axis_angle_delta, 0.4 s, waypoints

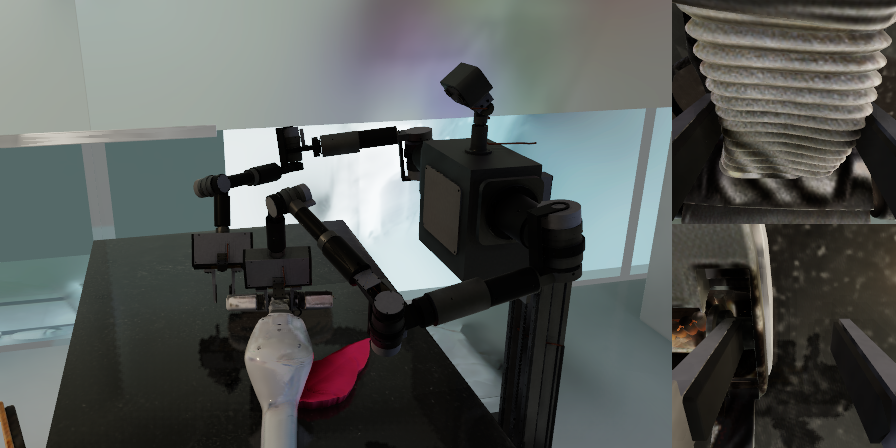R 706 -64 43, 8 47 -88, 99 -15 1, 35. L 586 63 66, -6 -28 -96, 99 -16 -2, 47. Base. Head 0 40. Camera 826 1521 812, -24 -91 -34, -97 25 0

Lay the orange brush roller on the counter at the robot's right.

right position: -0.7 -0.2 0.7; rotation: 0.23 0.94 0.24 0.5; gripper: 3.5
left position: 0.2 -0.2 0.0; rotation: -0.10 -0.47 0.88 0.6; gripper: 3.6
base: 0.0 0.0 0.0
